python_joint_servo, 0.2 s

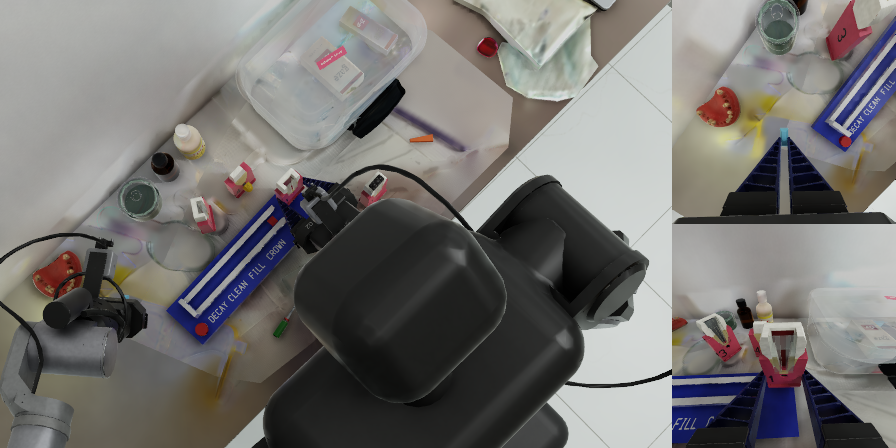R joints 11 -20 47 -108 67 43 -10, 340 -102 69, 93 6 -37, 6 -100 0, 48. L joints -51 70 -65 -102 71 49 90, 387 229 83, 23 -25 -94, -75 -66 0, 11. Camera 55 67 1439, 14 -13 -98, -69 -72 0
right.servo_j([0.194, -0.348, 0.826, -1.877, 1.177, 0.742, -0.181])
right.gripper.move(0.048)
left.servo_j([-0.888, 1.229, -1.139, -1.786, 1.239, 0.860, 1.574])
left.gripper.move(0.011)

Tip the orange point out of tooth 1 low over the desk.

right.servo_j([0.192, -0.336, 0.833, -1.845, 1.207, 0.733, -0.149])
right.gripper.move(0.005)
left.gripper.move(0.000)
